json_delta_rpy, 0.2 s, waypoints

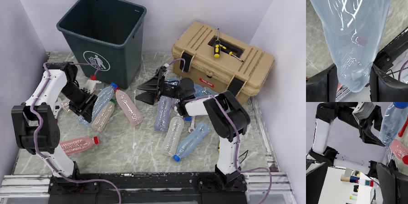R 319 38 223, 15 98 15, 8 14 -99, 82. L 250 263 132, -12 -40 -91, -55 -73 40, 46. Camera -175 14 957, 52 -3 -85, -2 -100 3

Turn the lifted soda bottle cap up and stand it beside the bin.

{"right": {"position": {"x": 3.7, "y": 1.8, "z": -16.8}, "rotation": {"roll": -0.7, "pitch": 3.5, "yaw": 0.3}, "grip": 0.92}, "left": {"position": {"x": -8.8, "y": -50.7, "z": 28.7}, "rotation": {"roll": -9.6, "pitch": 7.0, "yaw": 5.3}, "grip": 0.01}}
